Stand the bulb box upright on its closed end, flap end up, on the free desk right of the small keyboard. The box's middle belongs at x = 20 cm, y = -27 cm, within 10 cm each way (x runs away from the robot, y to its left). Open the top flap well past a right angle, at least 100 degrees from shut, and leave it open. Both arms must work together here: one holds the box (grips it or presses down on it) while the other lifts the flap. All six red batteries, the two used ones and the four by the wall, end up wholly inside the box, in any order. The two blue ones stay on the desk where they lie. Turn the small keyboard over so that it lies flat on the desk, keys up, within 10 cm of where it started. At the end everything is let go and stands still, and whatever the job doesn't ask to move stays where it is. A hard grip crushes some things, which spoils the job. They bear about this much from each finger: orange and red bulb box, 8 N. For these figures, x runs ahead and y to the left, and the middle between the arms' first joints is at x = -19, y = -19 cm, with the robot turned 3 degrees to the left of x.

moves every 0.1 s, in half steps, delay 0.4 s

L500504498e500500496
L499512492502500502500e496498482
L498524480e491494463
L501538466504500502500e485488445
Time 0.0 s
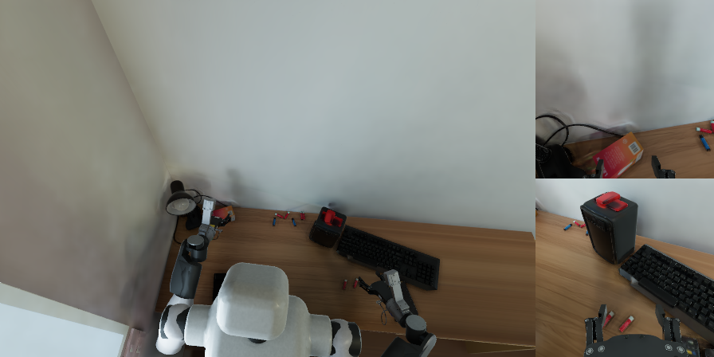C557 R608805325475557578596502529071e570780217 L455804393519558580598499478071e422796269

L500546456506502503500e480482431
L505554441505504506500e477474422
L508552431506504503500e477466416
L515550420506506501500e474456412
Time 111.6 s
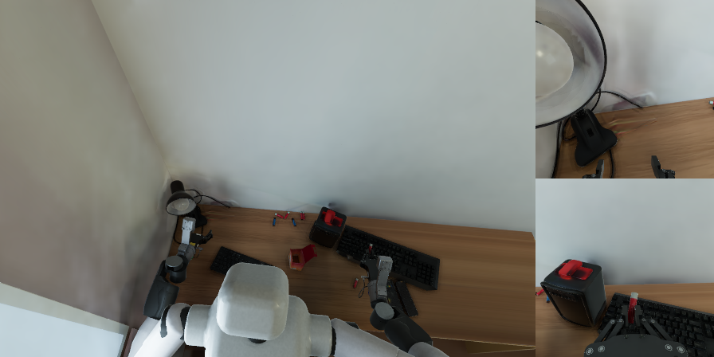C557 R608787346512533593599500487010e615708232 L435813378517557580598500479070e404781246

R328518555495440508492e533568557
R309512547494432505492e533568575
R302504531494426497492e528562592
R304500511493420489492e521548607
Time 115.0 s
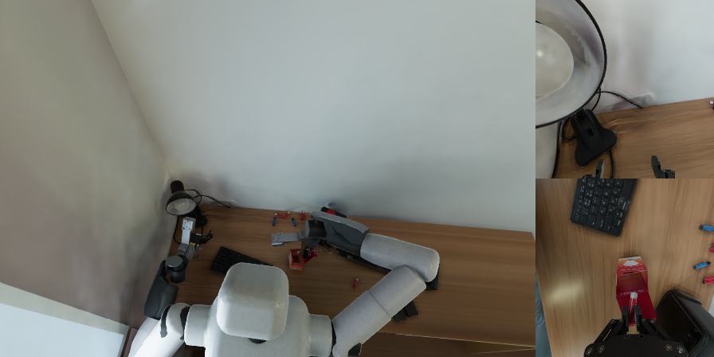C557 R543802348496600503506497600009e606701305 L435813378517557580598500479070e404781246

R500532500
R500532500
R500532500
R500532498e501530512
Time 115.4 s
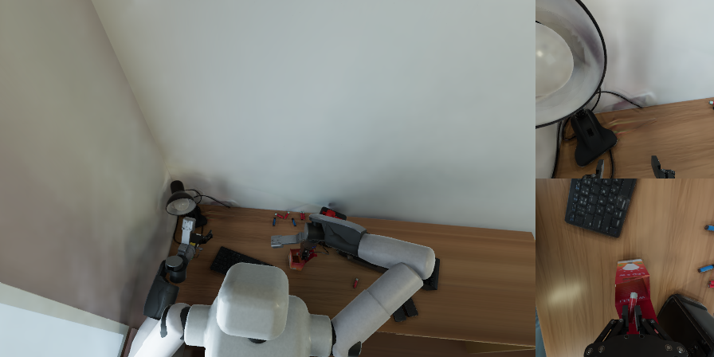C557 R543808348496600504506497600009e605704308 L435813378517557580598500479070e404781246

R500532498e503532510
R498532498
R500528500
R498528500
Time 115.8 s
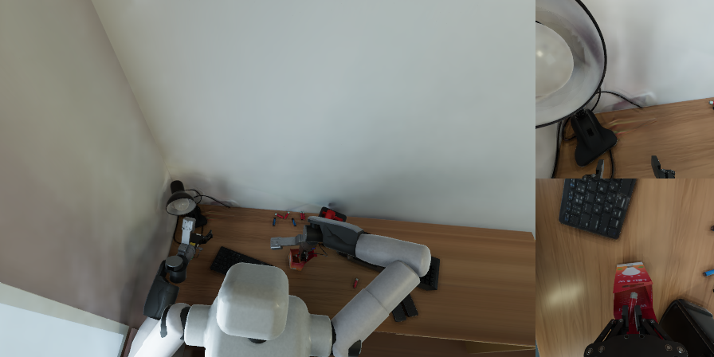C557 R543814348497600504505496600009e605708310 L435813378517557580598500479070e404781246

R498530502
R500524500
R500512498500500498514
R502506500500500498507
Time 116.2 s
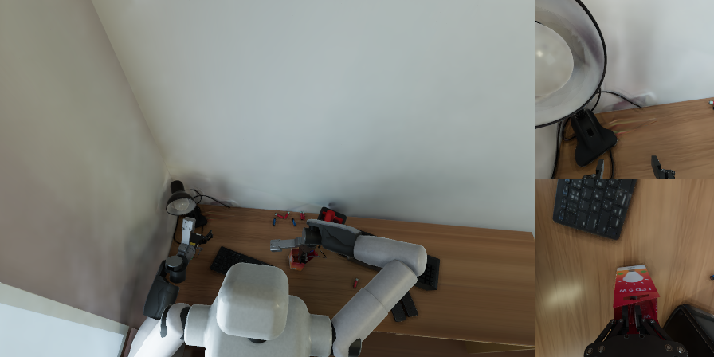C557 R542819348496600503506497600009e605712312 L435813378517557580598500479070e404781246

hold
hold
hold
hold
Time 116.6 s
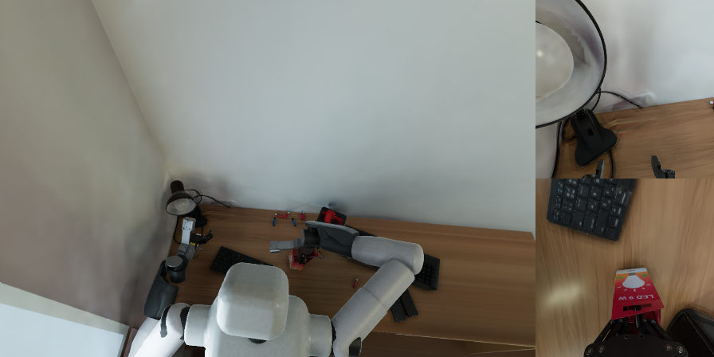C557 R542822348497600503506497600017e604714313 L435813378517557580598500479070e404781246

hold
hold
hold
R500470498
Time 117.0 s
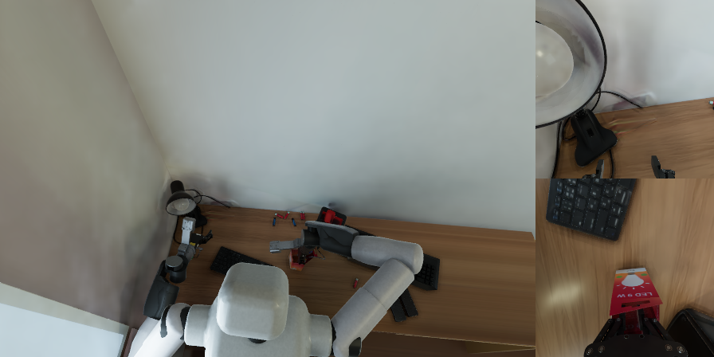C557 R542822348497600503506497600016e604712312 L435813378517557580598500479070e404781246

R502440498
R501416506502500502507
R501410508502500502507
R499408510
R495408510
R495442510
R499478508
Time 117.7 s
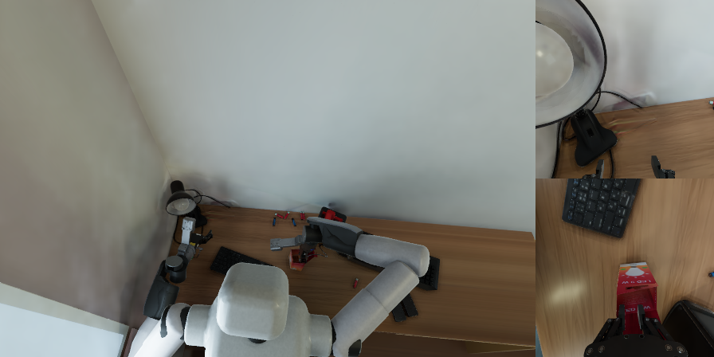C557 R543809347497600501505499600021e605707309 L435813378517557580598500479070e404781246

R500496500
hold
hold
hold
